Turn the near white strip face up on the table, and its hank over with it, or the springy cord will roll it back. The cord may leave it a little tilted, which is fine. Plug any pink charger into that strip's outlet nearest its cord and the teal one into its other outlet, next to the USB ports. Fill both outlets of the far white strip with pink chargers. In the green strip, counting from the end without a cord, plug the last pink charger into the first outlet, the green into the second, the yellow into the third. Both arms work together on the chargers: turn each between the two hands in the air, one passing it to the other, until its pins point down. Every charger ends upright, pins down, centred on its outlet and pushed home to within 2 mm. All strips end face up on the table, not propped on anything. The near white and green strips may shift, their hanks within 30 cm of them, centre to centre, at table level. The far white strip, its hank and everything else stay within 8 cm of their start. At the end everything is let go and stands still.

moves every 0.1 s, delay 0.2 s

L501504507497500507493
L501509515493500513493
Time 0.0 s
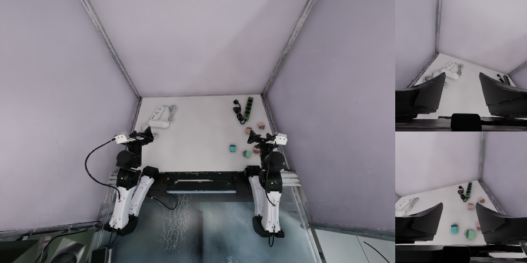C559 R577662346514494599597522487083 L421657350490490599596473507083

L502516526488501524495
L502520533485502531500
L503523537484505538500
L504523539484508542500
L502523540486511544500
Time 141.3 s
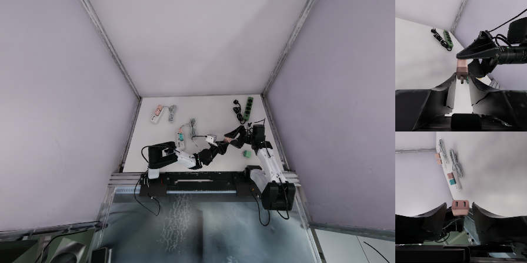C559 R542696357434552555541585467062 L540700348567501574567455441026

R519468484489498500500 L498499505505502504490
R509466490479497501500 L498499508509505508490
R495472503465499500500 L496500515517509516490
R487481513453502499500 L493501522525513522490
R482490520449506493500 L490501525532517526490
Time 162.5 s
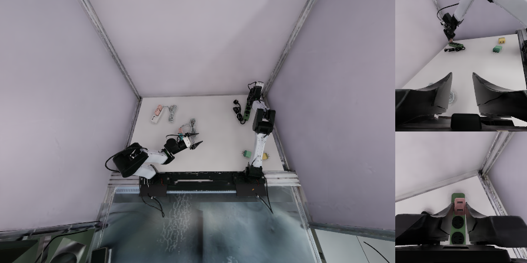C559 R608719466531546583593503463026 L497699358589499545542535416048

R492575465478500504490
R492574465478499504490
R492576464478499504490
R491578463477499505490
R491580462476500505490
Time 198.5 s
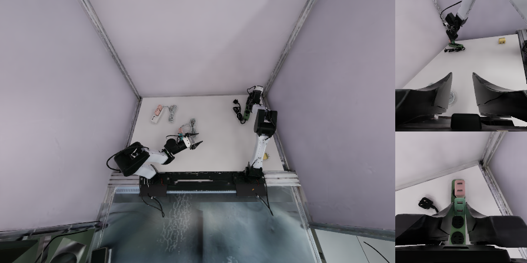C559 R605721456530548583593504464026 L497700358589498545542536417048

R499475497498500501529
R499460499
R499441500
R500426499505500500500
R503422485504504502500
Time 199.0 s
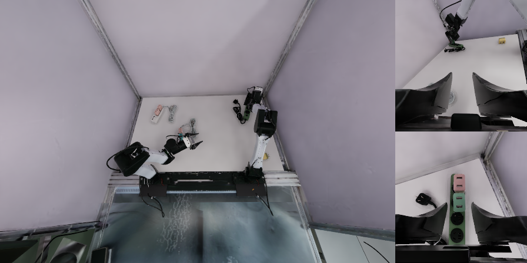C559 R604723454529554579593503464059 L497700358589498545542536417048

R506423472503508504500
R512439448499515508500
R517457428495521511500
R517478412491526513500
R516489407490528514500
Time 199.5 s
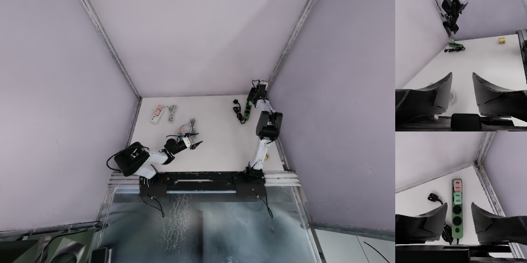C559 R605704447531555577591506460059 L497700358589498545542536417048

R512494407491529513500
R509496407492529512500
R507497407492529510500
R505499407493529509500
R503503407493529507500
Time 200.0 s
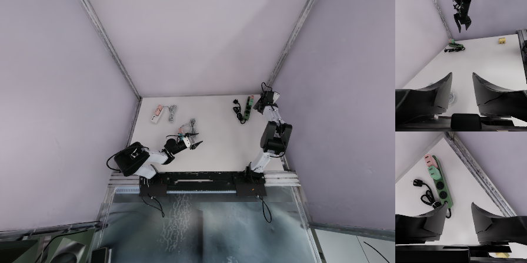C559 R610702414541570558574511434059 L497700358589498545542536417048

R501507406493529506500
R499510407492529505500
R498513407492529505500
R496516408492529504500
R494519407491529503500
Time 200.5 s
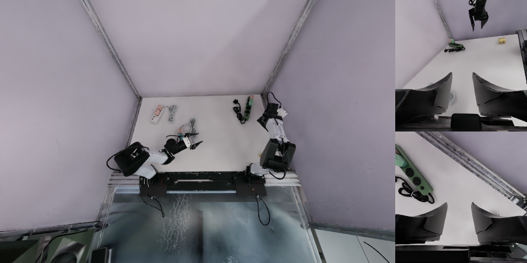C559 R611705382549579538550510414059 L497700358589498545542536417048

R492520411491528501500
R492521416491527500500
R493519428492524499500
R495517437492521499500
R498510457494515498500
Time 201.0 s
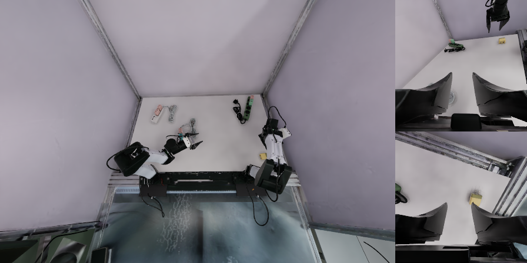C559 R608713352553583517523505403059 L497700358589498545542536417048

R500504472495511498500
R502500483496507498500
R503499487497505498500
R503499488497504498500
R502499489497504498500
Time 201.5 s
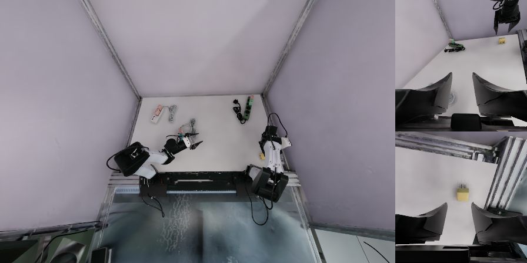C559 R607717342553584508511502401059 L497700358589498545542536417048

R501499491497503498500
R501499493498502498500
R501499496
hold
hold
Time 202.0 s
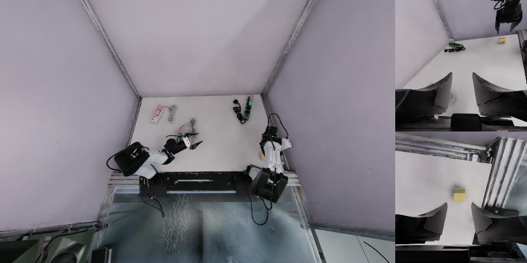C559 R608716339555584504507499400059 L497700358589498545542536417048

hold
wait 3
R499508502
R499514503
R499524504
R501525508
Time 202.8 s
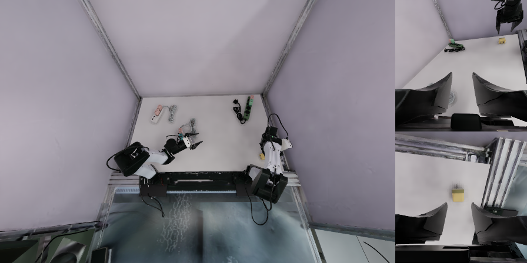C559 R608717338555583502507498400059 L497700358589498545542536417048

R502523511504501499500
R504519512505501498500
R505514513506501498500
R504511512505500498500
R504508512505500498500
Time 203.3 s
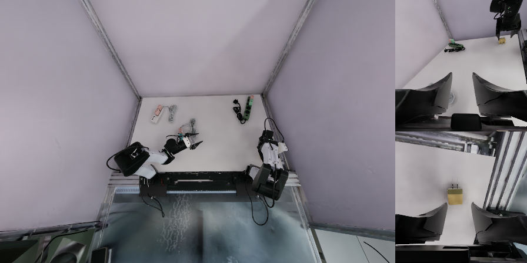C559 R607728337554584500507495400059 L497700358589498545542536417048

R504507510504500498500
R503508508503500498500
R503508507503500499500
R503508508503500499500
R503505507503500499500
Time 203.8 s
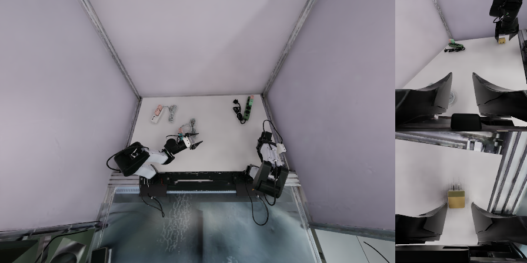C559 R607731338554584501507497400059 L497700358589498545542536417048

R502502507503500499500
R502499507503500499500
R502499507503500499500
R502499506503500499500
R502499506
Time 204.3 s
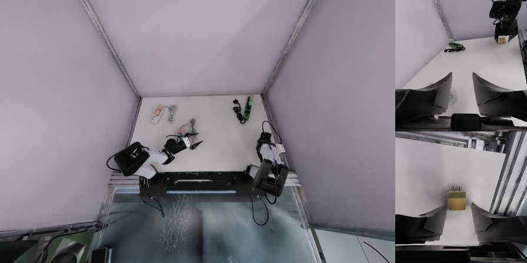C559 R607733338555584502507498400059 L497700358589498545542536417048

R502499504
R501500503
hold
hold
hold
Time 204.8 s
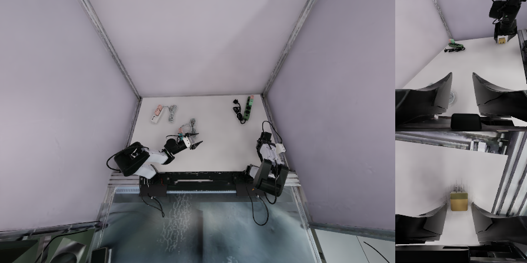C559 R608733339555583504507500400059 L497700358589498545542536417048

hold
hold
R499500499500500500468 L509505504495503503514
R499500500500500500468 L517511508490506506514
R500500500500500500477 L528519514480510510510
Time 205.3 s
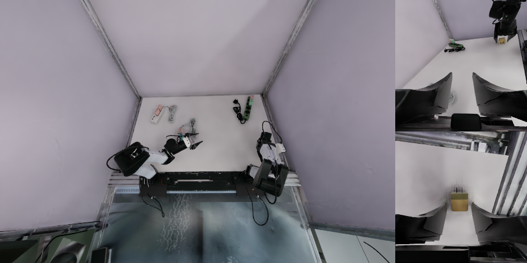C559 R608733340556583504507500400054 L498700358590498545542536417049

R499500500499500500488 L534530515471514515500
R500500500499500500488 L534537511462516518500
R500500500500500500488 L531541506456518520500
R500492500 L522540496451518521500
R500484500 L515537490448518521500
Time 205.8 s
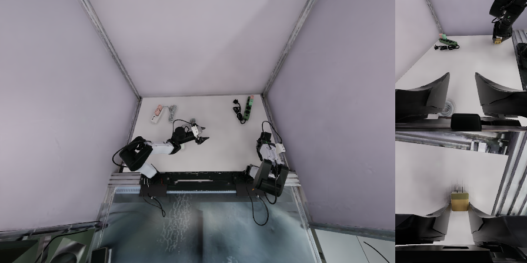C559 R608733340556583504507500400040 L509700367593514533530521407061

R500469500 L506528482446516519500
R501454502 L502520477444515518500
R495448508502495502490 L501515473443514517500
R487452509501489504490 L504510471443512516500
R469468514499477509490 L508510469442511515500
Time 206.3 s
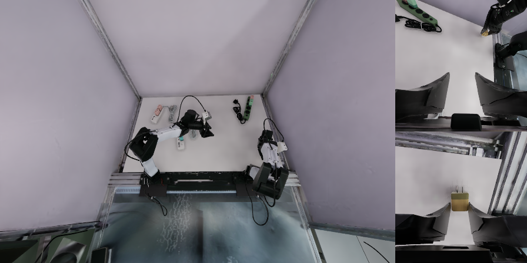C559 R608725341556583505507502400040 L517702370592540503514475404061

R454479521499466513490 L511509468441509515500
R443485525501457515490 L511505470441508515500
R439484527503453515490 L512501470442507516500
R436480525505451515490 L511495470442506516500
R435477523507450514490 L510491470442506516500
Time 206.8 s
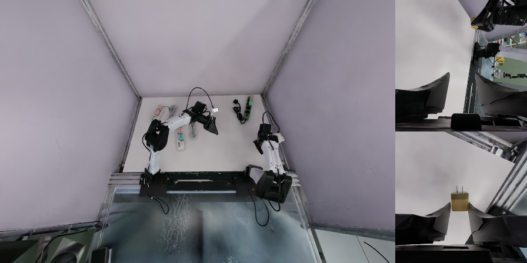C559 R596715348544587522536505407040 L524702368584545470515427433061

R433475518508450514490 L508489471444505516500
R432474513509450513490 L507488471445505516500
R432471507510449513490 L505488471451504514500
R432468503511449513490 L504487473458504512500
R433466497512449513490 L501488477469504509500
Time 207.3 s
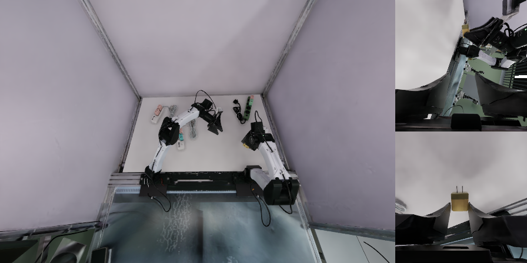C559 R572710353511590542579518442040 L530699366578534447527406480061

R433464493513449514490 L500488482479503505500
R437464488513450514490 L498491484485503503500
R441463485514452514490 L498493484488503502500
R450465485513459513490 L498494485490503501500
R457467486513464512490 L499495486491503500500
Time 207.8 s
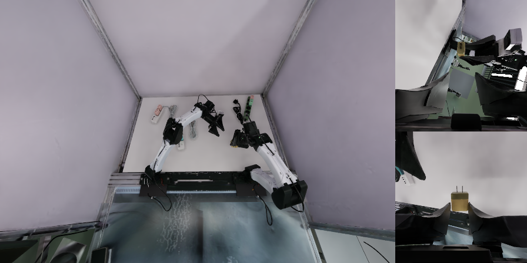C559 R549703348473585545595532496040 L531696364575527440535406502061

R470472493510476510490 L499496488493503500500
R480477498509484508490 L499498491494502500500
R487480502507490506490 L499501495496501501500
R490482503507493506490 L499502499
R490482504507494506490 L499503501
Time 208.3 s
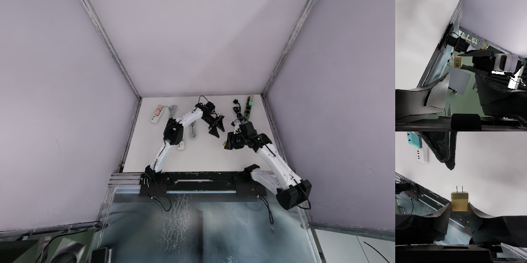C559 R539698343454580538589539526040 L531694361573522436535407509061

R491483504506494506490 L500504501
R492484504506495505490 L500504501
R494488504505496504490 L500503501
R496494502503498502490 L500502502
R499499501 L501501502
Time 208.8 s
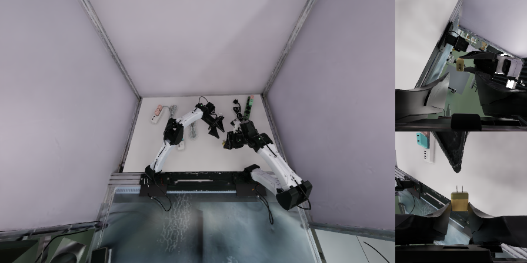C559 R537694343449577539585541532040 L530694360573521435536407511061

L501501502
L501501502
L500501502
hold
hold
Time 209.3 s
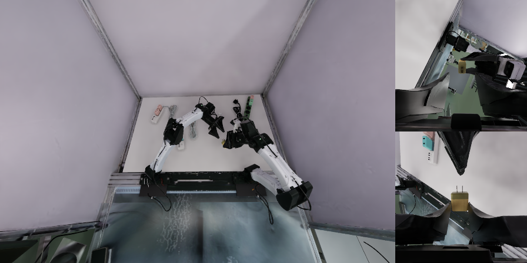C559 R537693343447575539584542534040 L530694360573521435536407510061

hold
L501500496
L501499492501499500500
L503498485
L505489479501498499500
L509474478506499495500
L512467481508499493500
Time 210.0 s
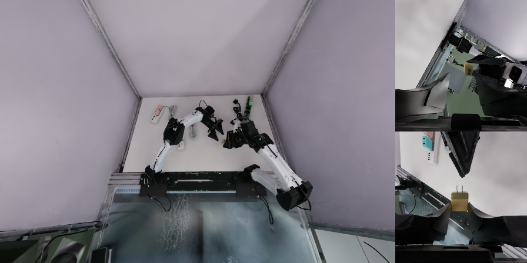C559 R537693343447575539584542534040 L530701358573521435540410516061

L512468488509499493500
L509476492508498495500
L507483493506498497500
L506484492505498498500
L506482492506499497500
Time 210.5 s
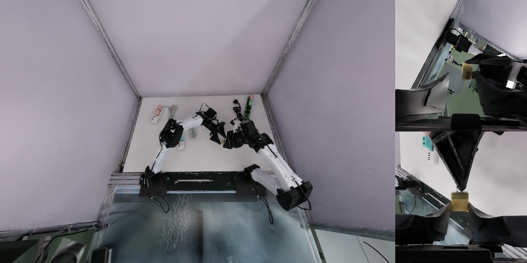C559 R537693343447575539584542534040 L533698352573520435538409515061

L506479491506499497500
L506478490507499496500
L505478490506499496500
L505478491506500496500
L504478491506501496500
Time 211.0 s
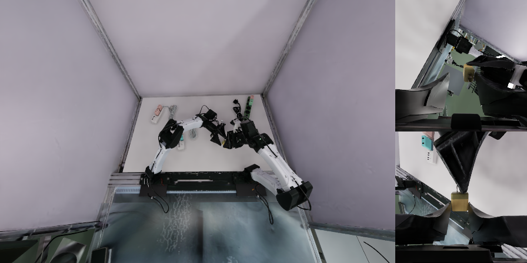C559 R537693343447575539585541534040 L534699350574520436538409516061

L504478491506501496500
L504478491506501496500
L504478491506501496500
L503479491505501497500
L501485496504500498500
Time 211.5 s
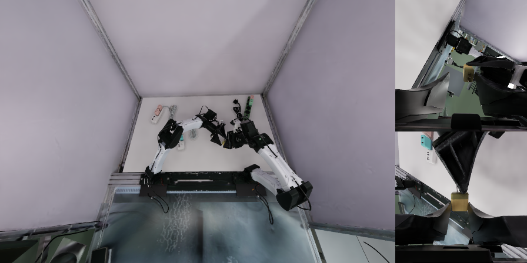C559 R537693343448576539585541534040 L534698349575521437538409515061

L498496505
L497506509500497502500
L497510509499497502500
L497509508498498502500
L498507506
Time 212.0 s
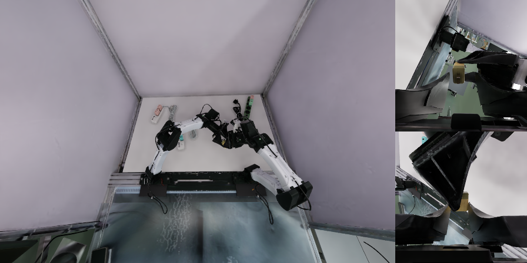C559 R537693344447575540585541534040 L536692345574521436534406509061

L500505503
L501504500
L501504499
L501504500
L501504499
L501504500
L501502499
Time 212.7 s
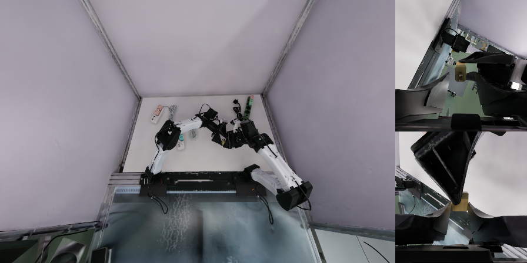C559 R537693344447575540585541534040 L535693347575521437535407510061

hold
L501497499
L501496499
L501496499
L500497499
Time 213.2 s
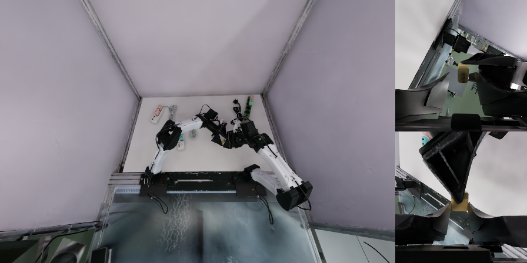C559 R537693344447575540585541534040 L535695347574521437536407511061

L500499499
hold
hold
L500499499500500499460
L500499499500500499460
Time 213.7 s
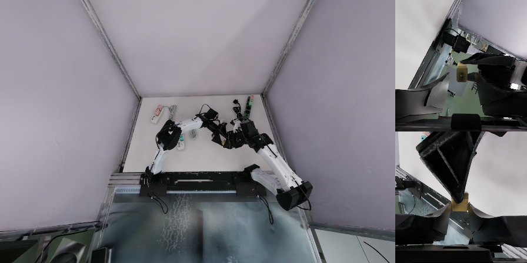C559 R537693343448575540585541534040 L535694347574521437536407511061

L500499499500500499461
L500499499500500499485
L500499500500500499485
L500499500500500499485
R499499500500500500523
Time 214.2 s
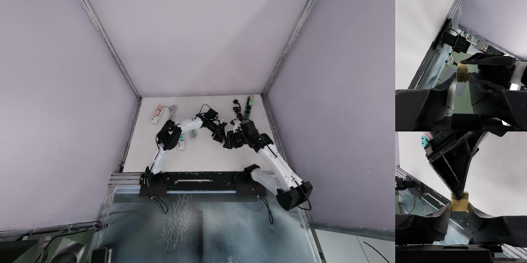C559 R537693343448575540585541534041 L535694347575522437536407511026

R499499500500500500523
R499499500500500500520
L498500499
L498500498
L498500498
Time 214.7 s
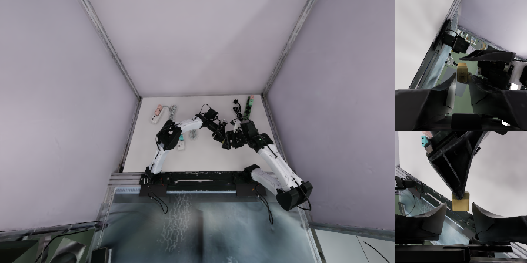C559 R537693343447575540585541534062 L536694348575521437535407511026

L498499498
R504494498 L498499499
R508489495 L498498499
R515479490 L499498499
R520468487501500501500 L499499499
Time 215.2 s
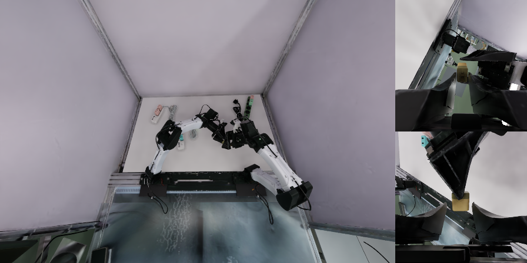C559 R537694343448576539585541533062 L535694348575521437535407511026

R515468495500505508500 L502504501504496503490
R506475502497509514500 L505510504507490506490
R493489515492514524500 L509516511512480510490
R483494527489519532500 L514516520517470512490
R480497536486521539500 L517507531520460510490
